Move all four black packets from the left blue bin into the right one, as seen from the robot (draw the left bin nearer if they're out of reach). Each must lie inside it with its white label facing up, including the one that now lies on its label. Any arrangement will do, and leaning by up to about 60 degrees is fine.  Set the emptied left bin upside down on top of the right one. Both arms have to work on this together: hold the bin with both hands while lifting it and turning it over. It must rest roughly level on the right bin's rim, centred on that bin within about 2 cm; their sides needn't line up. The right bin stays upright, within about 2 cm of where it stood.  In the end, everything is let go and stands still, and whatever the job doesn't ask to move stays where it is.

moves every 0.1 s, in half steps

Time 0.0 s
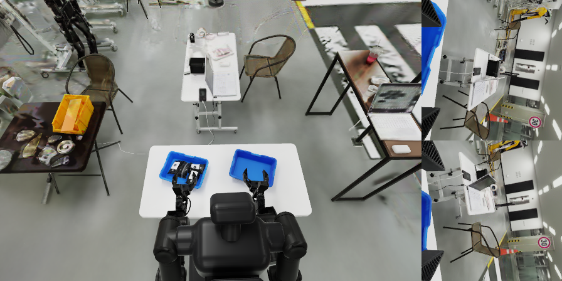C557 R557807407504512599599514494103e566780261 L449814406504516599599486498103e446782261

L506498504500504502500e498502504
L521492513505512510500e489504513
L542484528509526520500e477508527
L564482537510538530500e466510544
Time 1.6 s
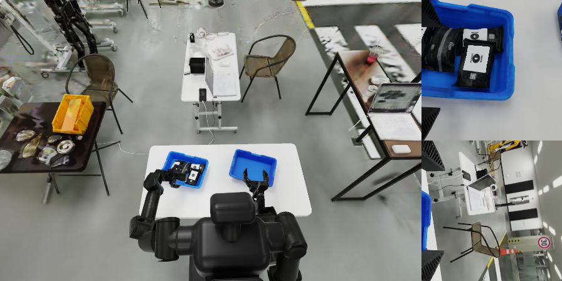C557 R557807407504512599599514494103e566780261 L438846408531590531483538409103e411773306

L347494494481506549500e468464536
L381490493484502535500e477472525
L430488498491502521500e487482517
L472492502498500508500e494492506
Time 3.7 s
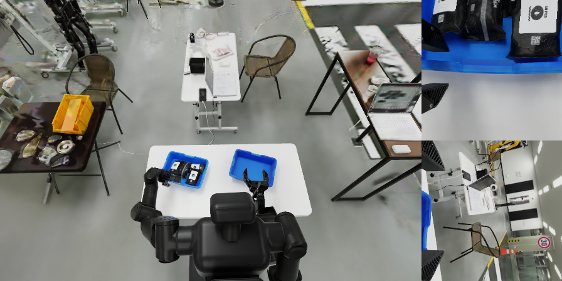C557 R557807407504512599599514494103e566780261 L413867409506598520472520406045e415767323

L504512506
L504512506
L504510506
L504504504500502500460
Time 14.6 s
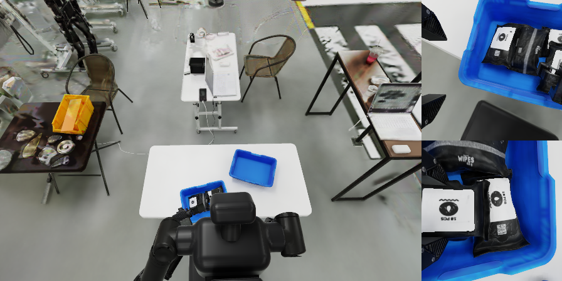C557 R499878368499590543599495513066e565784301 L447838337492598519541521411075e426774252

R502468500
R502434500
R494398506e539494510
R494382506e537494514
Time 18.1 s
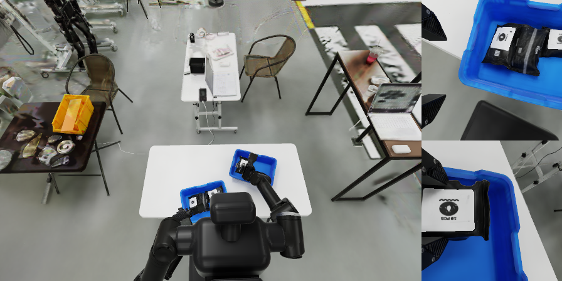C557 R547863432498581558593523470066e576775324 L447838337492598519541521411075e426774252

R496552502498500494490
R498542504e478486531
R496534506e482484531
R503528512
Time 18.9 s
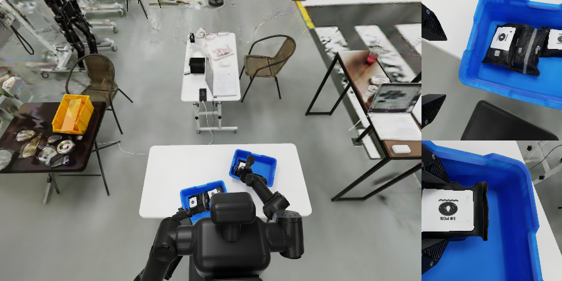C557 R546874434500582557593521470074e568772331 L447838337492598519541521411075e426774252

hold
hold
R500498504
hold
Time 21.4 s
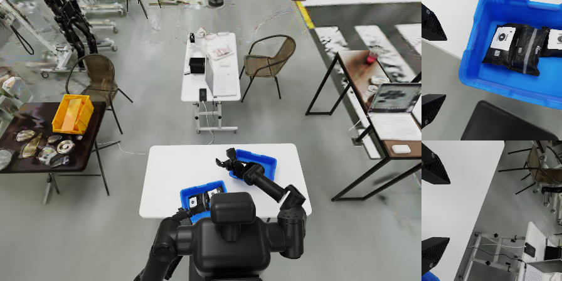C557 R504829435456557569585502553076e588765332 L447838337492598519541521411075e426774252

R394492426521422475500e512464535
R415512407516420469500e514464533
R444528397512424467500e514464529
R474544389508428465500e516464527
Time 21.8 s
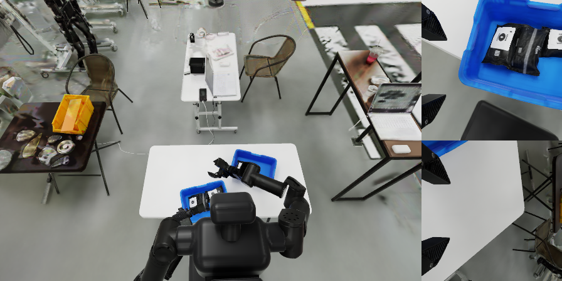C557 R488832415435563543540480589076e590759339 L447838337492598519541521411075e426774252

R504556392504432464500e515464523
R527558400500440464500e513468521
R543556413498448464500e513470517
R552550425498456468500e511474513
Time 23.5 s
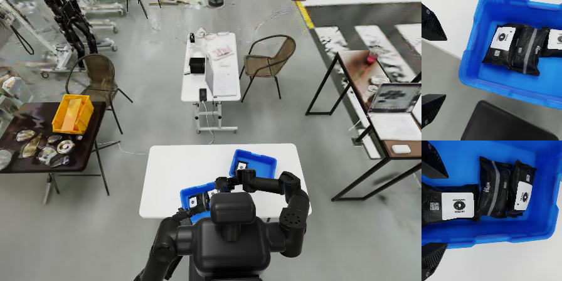C557 R497859387450586507478479595088e588755343 L447838337492598519541521411075e426774252

R486556493
R486556493
R486556493
R484556493
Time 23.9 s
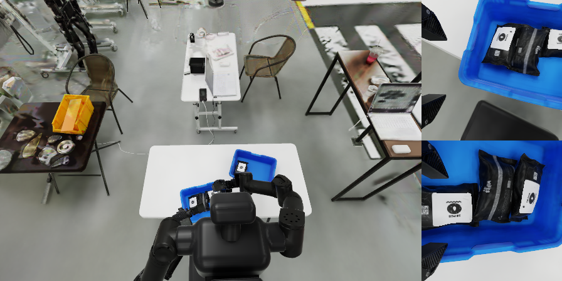C557 R494870387450586507478479595088e579760342 L447838337492598519541521411075e426774252

R486556493
R488552493
R490546493
R497526484494502498500
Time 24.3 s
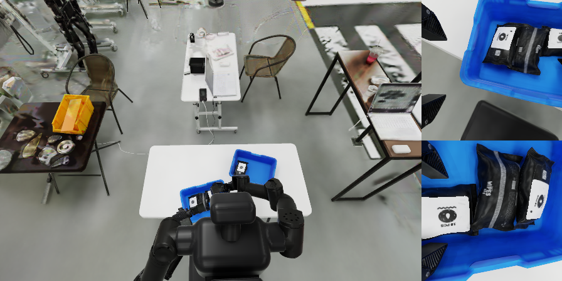C557 R492878386450586507478479595088e571764340 L447838337492598519541521411075e426774252

R505508474488502497500
R506500472486500497500
R505496474486500497500
R502500492480500495508
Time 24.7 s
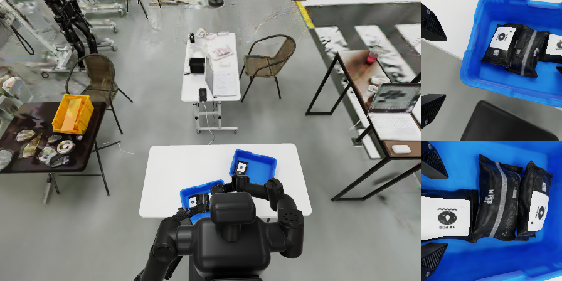C557 R493879379453588496477492597089e570764340 L447838337492598519541521411075e426774252

R497504510476500495508
R495502520488502497460
R499500512498502498460
R500500500500500500460
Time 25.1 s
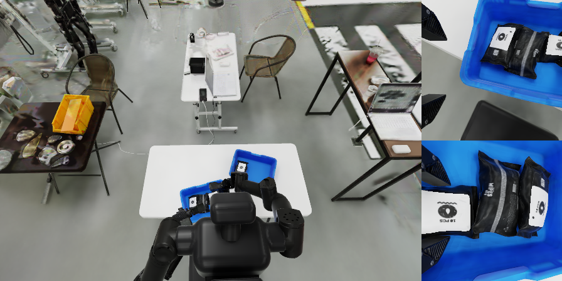C557 R493879381454588489477500597068e563764341 L447838337492598519541521411075e426774252

R500500502500502500460
R500502500500502500460
R500502498500500500460
R500502498500500500460
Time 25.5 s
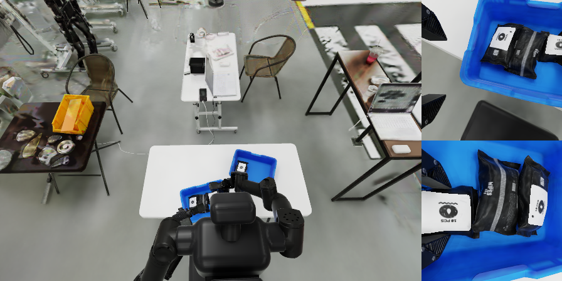C557 R492879381454588490478500597064e563764341 L447838337492598519541521411075e426774252

R502496498503500484490
R502488500506500470490
R510466503507498476490
R520450507505498486490
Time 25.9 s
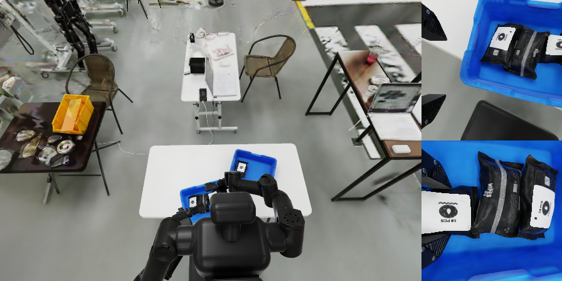C557 R494876381469595492478501598064e565760345 L447838337492598519541521411075e426774252

R521422511
R509398510
R498382508
R497380510e551454519
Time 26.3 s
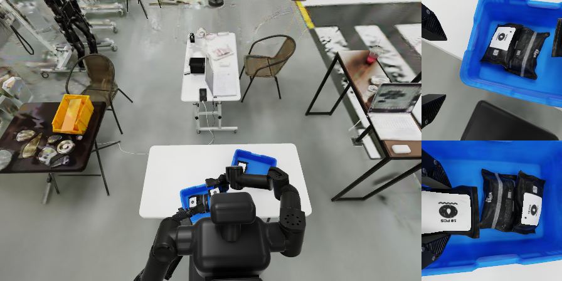C557 R497857381471595493479501598064e576752349 L447838337492598519541521411075e426774252

R494424508e529476508
R494472506
hold
hold
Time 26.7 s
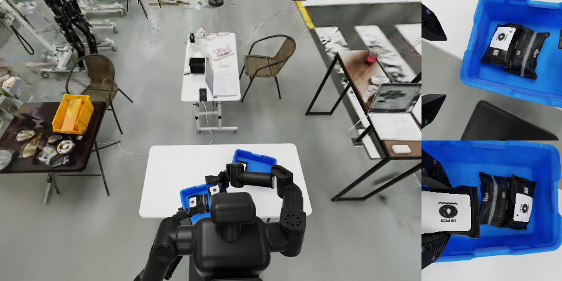C557 R497850382470595493478500598064e579750350 L447838337492598519541521411075e426774252

hold
R494498502500500502490e500500500
R482494509500506508490e500504496
R467488520503514514490e502512492
R454484529505520520490e501518488
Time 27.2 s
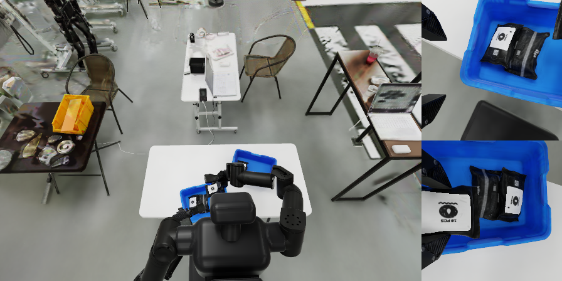C557 R492848385463593497484497599064e579751349 L447838337492598519541521411075e426774252

R446478539507528526490e503522484
R445470551508534530490e505526480
R454464565508542532490e507530476
R466462578508550532490e506534472
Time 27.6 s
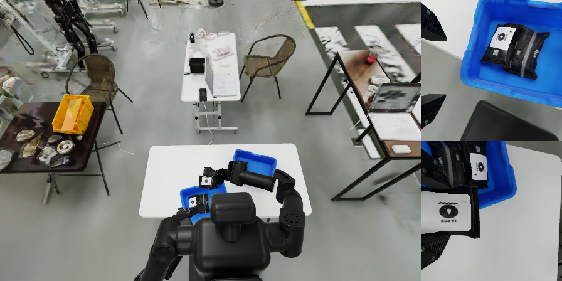C557 R481841397446582516513489599064e580756345 L447838337492598519541521411075e426774252

R487462587506556532490e506536468
R511464596504562530490e508536464
R544472602503568526490e510536461
R574482600501572522490e512536459
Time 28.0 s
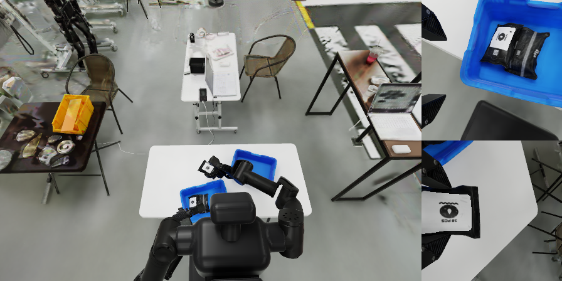C557 R485834418445570546558492581064e582763338 L447838337492598519541521411075e426774252

R603496590497574518490e512534457
R629508579495574516490e514532455
R650522560491574511490e513530453
R666536539486574507490e513528453
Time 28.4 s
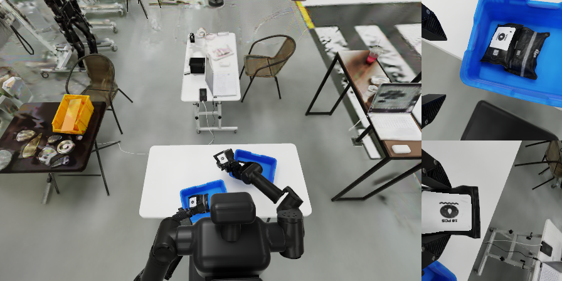C557 R512835434470568567592501539064e584769330 L447838337492598519541521411075e426774252

R669542517486570505490e513526453
R670548497484566501490e514522455
R661550479482560499490e512518459
R644546468484552499490e510516463
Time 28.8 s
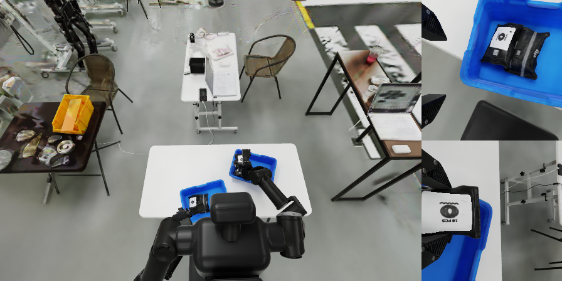C557 R546843433501575566600503494064e586773321 L447838337492598519541521411075e426774252

R626542461484544499490e510512467
R602536460486536497490e507510474
R574526468490526497490e505506482
R541516480494516500490e503504490
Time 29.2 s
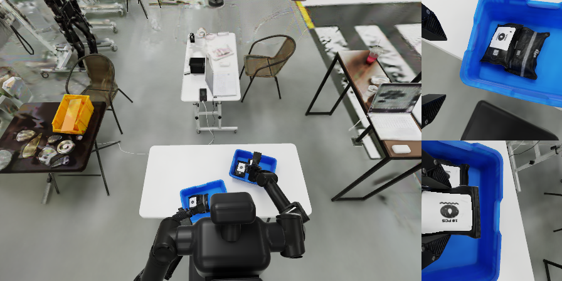C557 R564849426517580557596500472064e588775317 L447838337492598519541521411075e426774252

R518508491496506500490e500502496
R506502498
hold
hold
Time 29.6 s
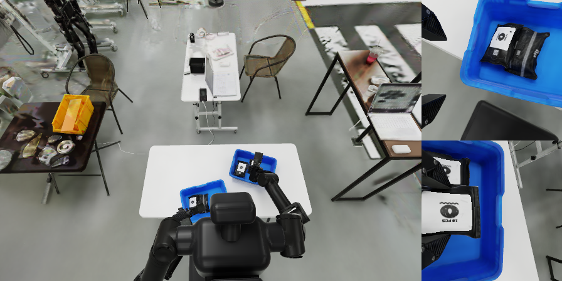C557 R566850425518581556595500470064e588775316 L447838337492598519541521411075e426774252

hold
R500522504 L511502509510490495500
R502544506 L521506519521482489500
R500552506 L531508516525478485500
R498550508500502500490 L529508512525478487500
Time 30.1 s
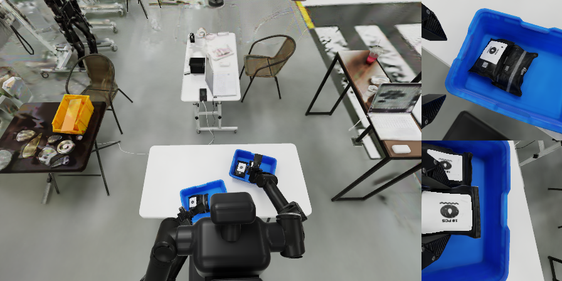C557 R566858427518581556595500470064e585775318 L451839342495594535553532421075e431773247

R499550510 L531508512523478487500
R498550508 L529508510523476485500e528486468
R500550508 L527508515523474485500e527486472
R501550510 L527506517521476487500
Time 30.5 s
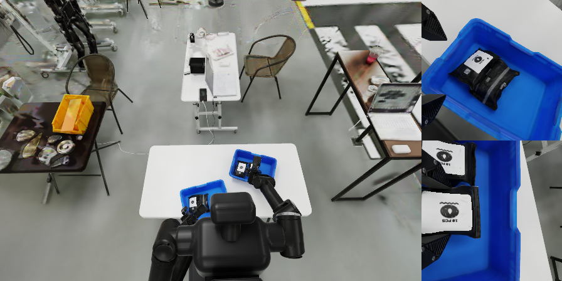C557 R567868428518581556595500469064e579775322 L457841346497586551569538439075e438770240

R498542508 L529506520521474487500
R500532508 L527512517517470485500
R500526508 L531514516513470485500e548500497
R500526508 L531514522513468485500e540506508
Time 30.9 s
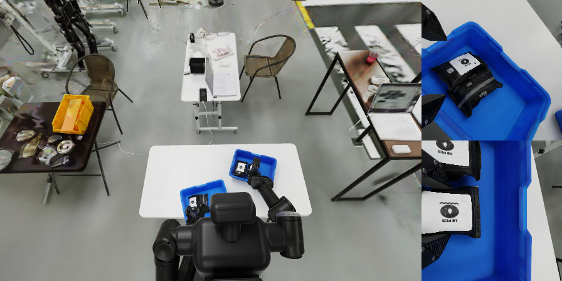C557 R567876429518581556595500469064e574774326 L463842350494579561584537460075e450769238

R498516506500502500514 L536510530511470485505
R498502504500502500511 L536510530505468484505
R498496504500500500509e508494508 L538508534501466482506e503540552
Re510494507 L538504540499468484500
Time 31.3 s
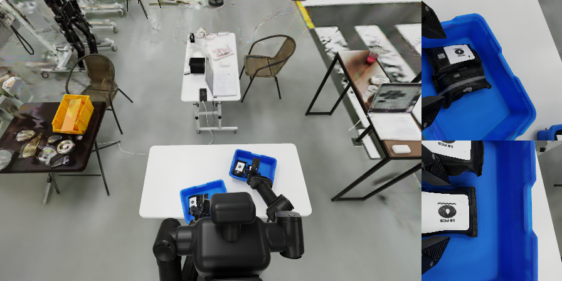C557 R566877429518581555595501468073e573773328 L471846355488579560595527484081e455773244

R502466500 L532502542495472486506
R500440492 L532502540493474486500
R498452492 L512498535498484492500
R495458488 L510500532496484492500
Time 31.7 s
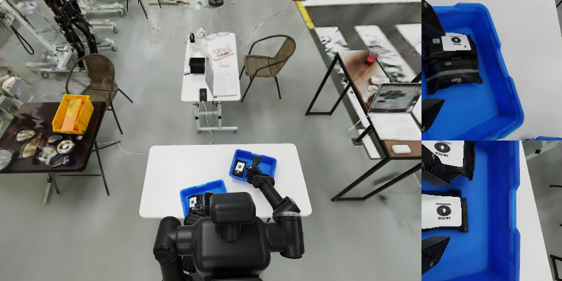C557 R567867429519581556595499468074e580774324 L477847360486583553599517498085e455780256

R493456484 L515506521489480491500
R493454490 L512502529492484492500
R494476492 L503498522496492496500
R493482490 L503500518498492496507
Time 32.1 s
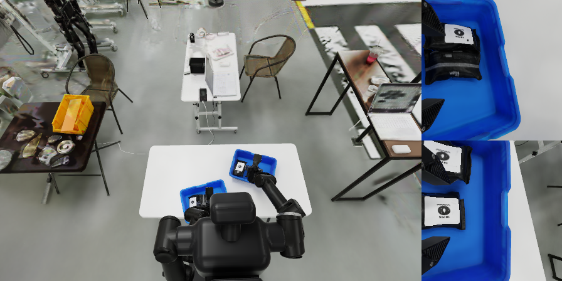C557 R566860428519581556595500468074e585774320 L480847363486587547599512507086e454783265

R493480488 L507502512496490494507e490508529
R494478492 L507502514496490496505
R494484492 L501502514498494498500
R492488492 L507502510498494496500
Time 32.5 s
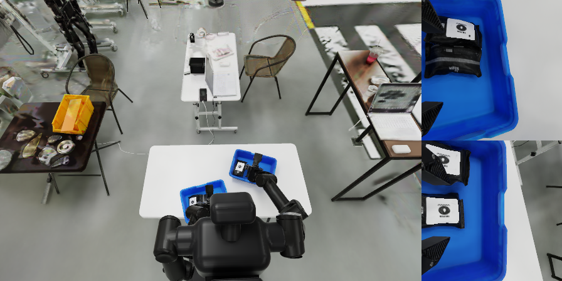C557 R566855427519581556595500468074e587774319 L482848364487589543599509513092e454785269

R491490490 L502502508498494498500e487506521
R494490492 L503502510498494498500e485506523
R494490492 L501502510498496498500
R494492492 L502500508498496498500
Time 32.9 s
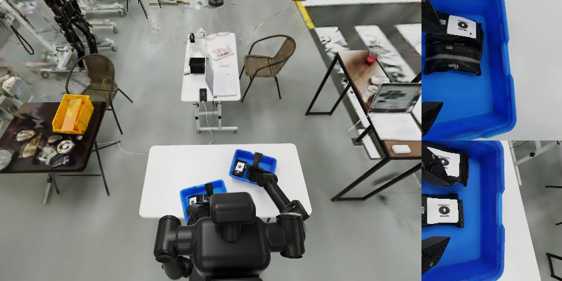C557 R566852427519580556595500468074e588774318 L483848365487590541598507516092e452785272

R492498492 L500500504
R494504492 Le485502511
R494506492 Le483502511
R494504494 L496500504
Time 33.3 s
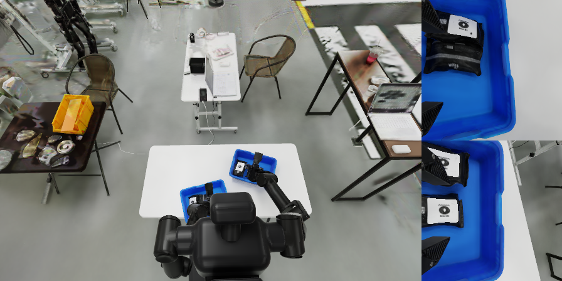C557 R566852426519581556595500468074e589774318 L483848366487590541598507517092e451786273

R494504494
R494502496
R496500498
hold
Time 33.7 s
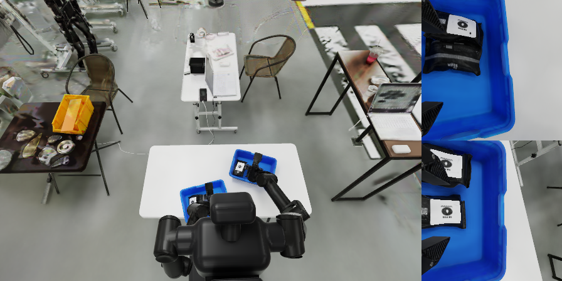C557 R565852426519581556595500468074e589774318 L483848366487590541598507517092e451786273

hold
hold
hold
L496522502500502500500
L494542506500504500500
